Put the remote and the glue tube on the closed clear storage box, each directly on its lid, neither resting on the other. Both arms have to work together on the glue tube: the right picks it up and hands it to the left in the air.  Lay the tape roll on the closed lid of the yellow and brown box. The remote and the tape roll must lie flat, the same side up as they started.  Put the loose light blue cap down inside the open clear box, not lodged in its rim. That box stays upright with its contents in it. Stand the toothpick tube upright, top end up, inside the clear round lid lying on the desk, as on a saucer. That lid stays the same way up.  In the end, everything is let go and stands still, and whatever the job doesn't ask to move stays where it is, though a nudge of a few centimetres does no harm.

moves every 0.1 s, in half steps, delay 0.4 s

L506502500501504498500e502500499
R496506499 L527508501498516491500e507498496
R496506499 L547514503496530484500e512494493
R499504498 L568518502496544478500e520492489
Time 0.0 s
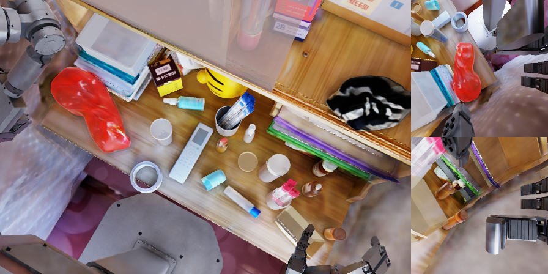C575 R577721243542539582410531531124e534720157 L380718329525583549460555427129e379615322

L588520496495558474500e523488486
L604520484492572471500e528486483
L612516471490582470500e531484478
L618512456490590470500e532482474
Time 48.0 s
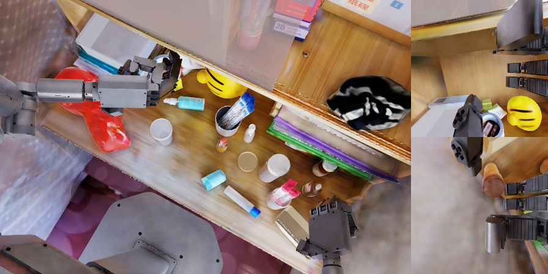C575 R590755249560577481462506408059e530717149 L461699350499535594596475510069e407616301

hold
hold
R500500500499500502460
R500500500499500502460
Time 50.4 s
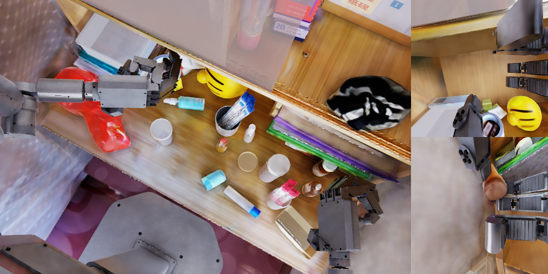C575 R591711263587548512488544411024e530718153 L461699350499535594596475510069e407616301

R474500518507496506505e492502506
R412492562519484520505e473504523
R347472602533472536506e455506541
R319444611541468545506e444504551
R340430590538474542506e449500548
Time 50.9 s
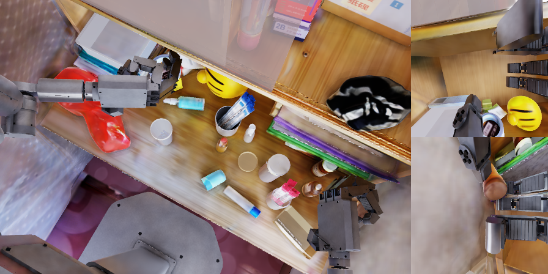C575 R589711265586549514488545412024e528718155 L461699350499535594596475510069e407616301

R398444552525484528505e466498532
R462476518509494511505e486498513
R495496503501498502506
R500500500500500500506
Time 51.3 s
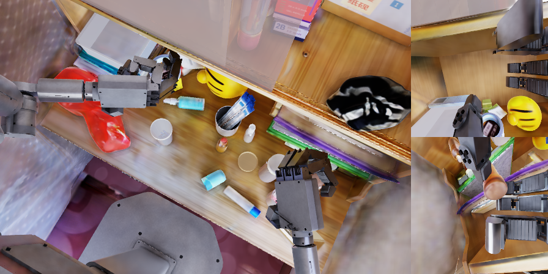C575 R554702286563563545490564424024e520719161 L461699350499535594596475510069e407616301

R500500500500500500505
R500500500500500500505
R500500500500500500505
R485510510496494499505e509502505
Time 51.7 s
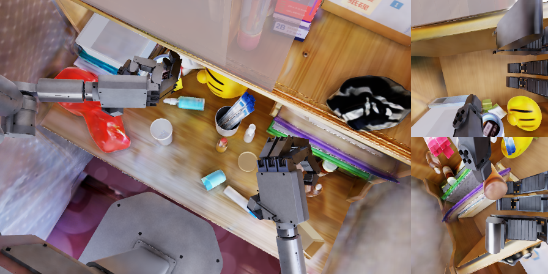C575 R549698288559563550489568427024e518719165 L461699350499535594596475510069e407616301

R449538533490480493505e531504517
R415574551479464486506e557506533
R398610552466452482506e579502545
R413634538459452476505e589496554
R443644517458458474505e589488552
R480638498458466474506e584482549
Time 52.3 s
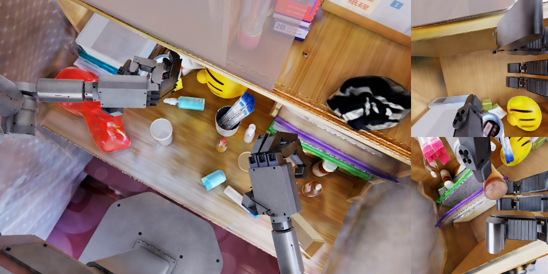C575 R542705293556565552499563422024e522719167 L461699350499535594596475510069e407616301

R509610490465476478506e566480539
R515566490477488487505e540486526
R507522496491496495505e516494511
R501504498499498498505
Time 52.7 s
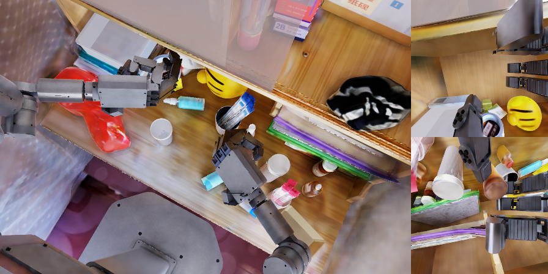C575 R526737300551572547539530413024e540718178 L461699350499535594596475510069e407616301

R500500500500500500505
R500500500500500500506
R500500500500500500506
R505506504501500502505
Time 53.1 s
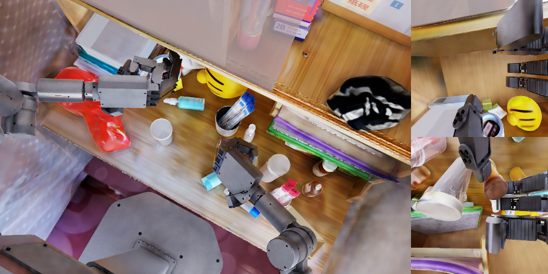C575 R527746299552575541545517412024e547716182 L461699350499535594596475510069e407616301

R509512507503500505505
R507512504500500506505
R507510504500500506505
R507510504501500504505
R505510504501500504505
R503508503501500504506
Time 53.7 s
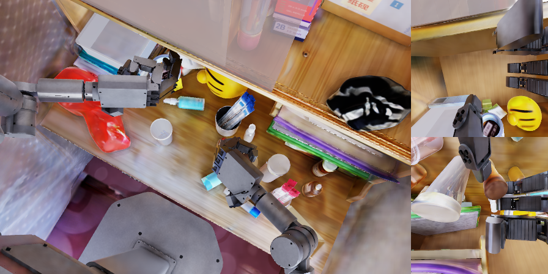C575 R527748299550575543546520413024e549715182 L461699350499535594596475510069e407616301

R503508503499500504506
R503508503499500502505
R503508503500500500505
R502508501501500502506
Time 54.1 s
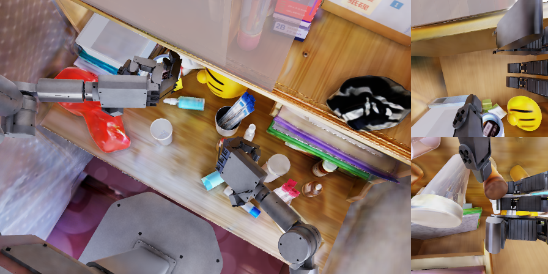C575 R529750300547576544545522413024e550714183 L461699350499535594596475510069e407616301

R502506501501500502506
R502506501499500502505
R501504502500500500505
R499504502500500500505
